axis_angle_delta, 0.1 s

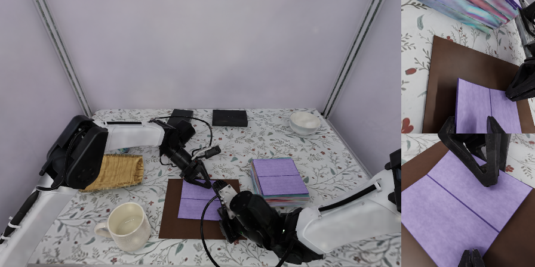R 236 -60 17, 61 50 -61, 64 -77 0, 0. L 329 -21 24, -42 -74 -53, -80 3 59, 28. Camera -81 -20 578, 77 4 -64, 4 -100 -1

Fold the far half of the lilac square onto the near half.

right position: -0.1 -0.1 -0.2; rotation: -0.87 0.43 -0.24 0.9
left position: 0.1 0.0 0.9; rotation: -0.12 -0.99 0.08 1.1; gripper: 2.9
